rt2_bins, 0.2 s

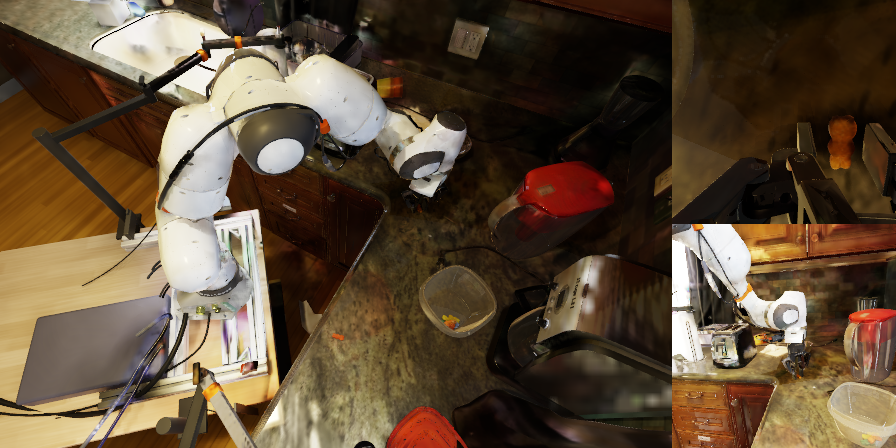R 601 110 214, 1 1 -100, 100 5 1, 34. Camera 229 -403 1067, 11 51 -85, 98 -21 0

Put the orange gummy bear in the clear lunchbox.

0 128 128 128 128 128 128 156
